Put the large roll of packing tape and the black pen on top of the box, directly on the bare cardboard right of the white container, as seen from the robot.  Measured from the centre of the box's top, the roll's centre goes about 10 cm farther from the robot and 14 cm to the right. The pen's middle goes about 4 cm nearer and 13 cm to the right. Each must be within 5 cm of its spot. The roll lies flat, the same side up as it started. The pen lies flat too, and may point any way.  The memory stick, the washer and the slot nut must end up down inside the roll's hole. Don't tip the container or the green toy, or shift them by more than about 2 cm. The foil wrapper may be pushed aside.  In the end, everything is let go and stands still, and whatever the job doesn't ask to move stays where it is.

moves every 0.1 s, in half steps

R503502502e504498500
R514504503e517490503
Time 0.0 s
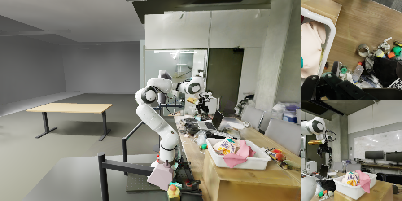C511 R614596542524597507472500596087e490541490

R532510509499502502500e539480508
R555516517498504503500e566468514
R579526523496508507500e596456521
R603534530493510508500e627448527
R624548537492510510500e655446534
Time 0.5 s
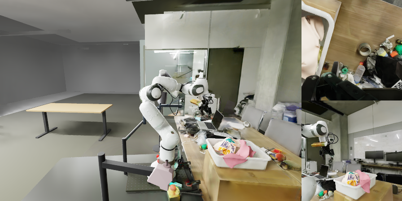C511 R623601544522597506475500597087e501536492

R640564544494512510500e680452539
R651584550494512510500e699462542
R658604554493512512500e715478546
R660624557495512513500e725498548
R659644559497514514500e731520549
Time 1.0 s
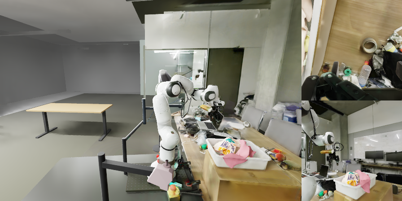C511 R647619551516599502481501598087e533531499

R654664561498514512500e731542549
R647682557496514511500e724564549
R636696553498514512500e715586546
R621704549499516511500e701602541
R606706543501516510500e682616535
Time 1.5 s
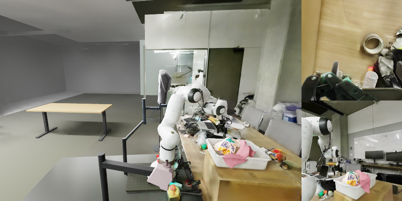C511 R668656560507600499488502599087e569542507

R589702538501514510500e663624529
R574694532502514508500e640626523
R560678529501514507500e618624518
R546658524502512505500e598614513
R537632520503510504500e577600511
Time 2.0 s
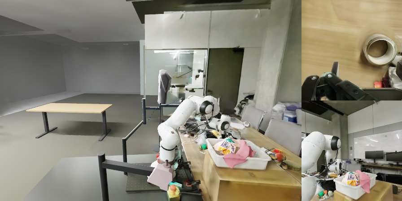C511 R676692564500600499495501600087e592562512

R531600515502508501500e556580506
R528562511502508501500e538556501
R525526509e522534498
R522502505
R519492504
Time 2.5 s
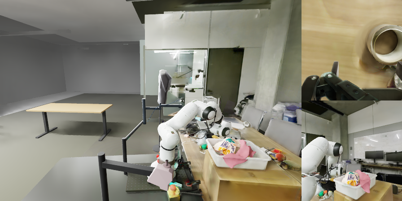C511 R678704565499600500498500600087e598571513

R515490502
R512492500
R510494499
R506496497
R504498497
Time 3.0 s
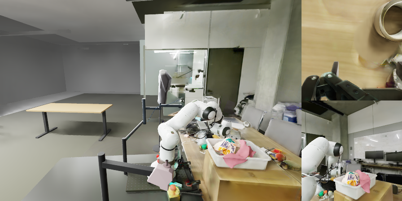C511 R680703566500600501499499600087e598571512

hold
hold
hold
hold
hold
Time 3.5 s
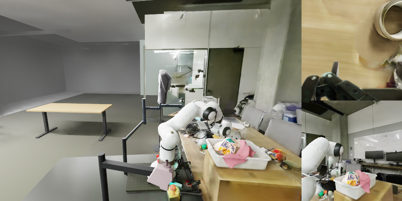C511 R680703566500600500499500600087e599572512

hold
hold
R474510513498500499460
R449520526498500499460
R450520525498498499460
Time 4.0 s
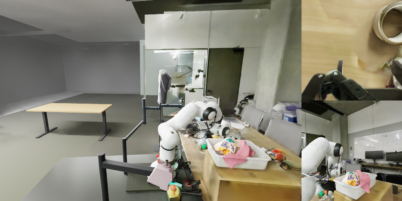C511 R677704567498600499499501600070e599572513

R437524531501498498465
R431526533502500497473
R433524529503500495483
R439530523501500494492
R449534517
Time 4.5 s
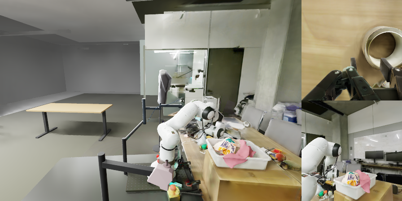C511 R666710574498600500499500600039e598572516

R467524507
R482530499
R495534493
R500538491
R501530494
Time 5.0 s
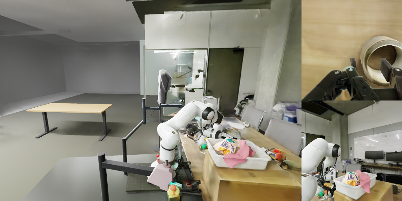C511 R662716575498600499499501600039e598573517

R504526497
R504522500
R506520501
R509522500
R509524500
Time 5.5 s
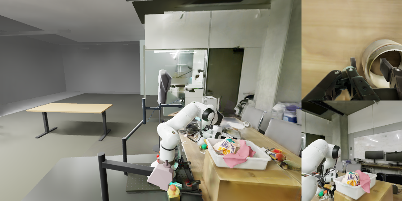C511 R661720574497600499499501600039e599575518

R511524501
R511518501
R511510501
R511506501501500494460
R511504501501500494460
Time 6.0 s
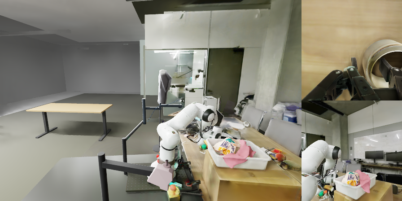C511 R662722574498600500499500600032e599577519

R508502502500500496462
R503502502499500497472
R500502500500500500481
R500500500500500500490
R498500499500500500491
